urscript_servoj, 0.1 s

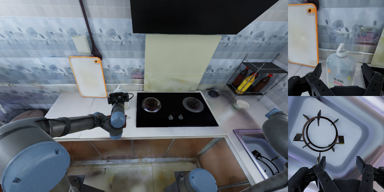R joints -152 -121 -84 -66 90 -184, 193 -1046 255, 0 0 -100, 86 51 0, 71. L joints -122 -105 -121 25 129 -15, 534 93 460, 95 15 -28, 16 -99 0, 88. Camera -71 -68 1054, 70 -4 -71, -4 -100 2
servoj([-2.6594, -2.1036, -1.4612, -1.1503, 1.5725, -3.2116]) # right
rq_move(48) # right
servoj([-2.1275, -1.8362, -2.1202, 0.4430, 2.2591, -0.2557]) # left
rq_move(0) # left

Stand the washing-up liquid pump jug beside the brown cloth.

servoj([-2.1510, -1.8861, -2.0840, 0.4754, 2.2963, -0.2583]) # left
